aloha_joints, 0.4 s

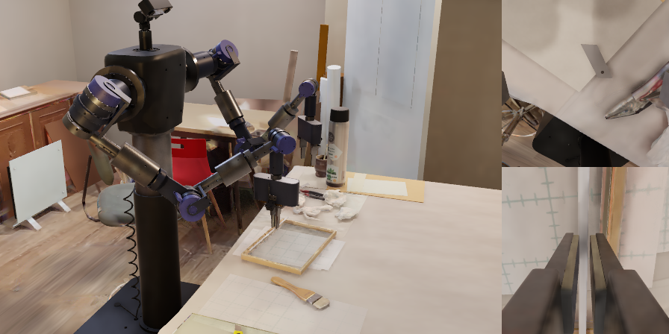R joints 139 -100 -106 -68 8 117 136, 434 -43 47, 0 0 -100, -99 15 0, 6. L joints 52 95 -102 -107 13 142 -38, 414 460 115, 0 -2 -100, 64 -77 2, 90. Camera 943 -1674 876, -32 88 -34, 94 34 0
[0.909, 1.659, -1.782, -1.862, 0.234, 2.477, -0.659, 1.00, 2.432, -1.754, -1.847, -1.193, 0.137, 2.043, 2.376, 0.07]

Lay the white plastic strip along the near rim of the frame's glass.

[0.909, 1.659, -1.782, -1.862, 0.234, 2.477, -0.659, 1.00, 2.402, -1.736, -1.830, -1.233, 0.165, 2.016, 2.369, 0.00]
